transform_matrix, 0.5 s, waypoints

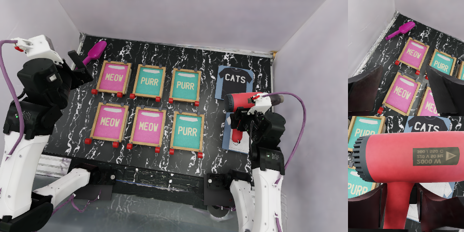R 270 -308 181, 84 13 -52, 12 -99 -5, 54. L 340 306 347, 87 31 -39, 36 -93 6, 87. Camera 38 -43 856, 30 0 -95, 4 -100 1
right matrix: 0.527 0.117 0.842 0.270 0.018 -0.992 0.127 -0.308 0.850 -0.052 -0.524 0.181; gripper: 0.054
left matrix: 0.341 0.359 0.869 0.340 0.193 -0.931 0.309 0.306 0.920 0.062 -0.387 0.347; gripper: 0.087

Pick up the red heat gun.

right matrix: 0.621 0.380 0.685 0.305 -0.068 -0.845 0.531 -0.186 0.781 -0.376 -0.499 0.233; gripper: 0.035
left matrix: 0.341 0.359 0.869 0.340 0.193 -0.931 0.309 0.306 0.920 0.062 -0.387 0.348
